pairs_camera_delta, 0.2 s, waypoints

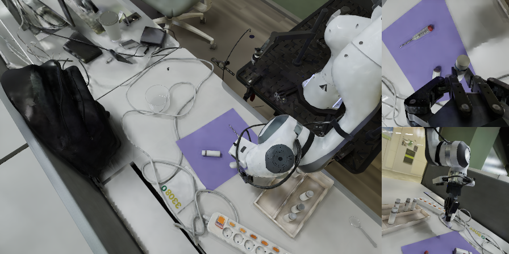R 183 139 908, -7 19 98, 10 98 -18, 22. Camera 983, -1 -46 -89

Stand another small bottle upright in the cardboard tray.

position x=+53 y=+2 z=-16 rotation rx=-2.9 ry=+13.7 rz=-4.2 grip=-22
